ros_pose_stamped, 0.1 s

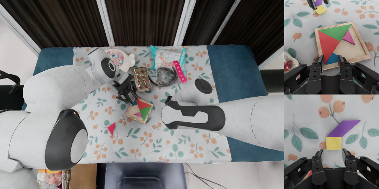R 474 -150 40, 0 28 -96, -100 -1 0, 39. L 565 21 30, -40 -51 -76, -78 62 0, 30. Camera 226 -21 840, 41 -1 -91, -2 -100 0
right_pose: {position: {x: 0.4738, y: -0.1505, z: 0.0400}, orientation: {x: -0.705, y: 0.696, z: 0.099, w: 0.099}}
right_gripper: {position: 0.0393}
left_pose: {position: {x: 0.5653, y: 0.0208, z: 0.0303}, orientation: {x: 0.410, y: -0.845, z: 0.149, w: 0.310}}
left_gripper: {position: 0.0303}

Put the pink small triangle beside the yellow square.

right_pose: {position: {x: 0.4748, y: -0.1181, z: 0.0469}, orientation: {x: -0.702, y: 0.698, z: 0.102, w: 0.100}}
right_gripper: {position: 0.0392}
left_pose: {position: {x: 0.5652, y: 0.0200, z: 0.0244}, orientation: {x: 0.412, y: -0.845, z: 0.148, w: 0.308}}
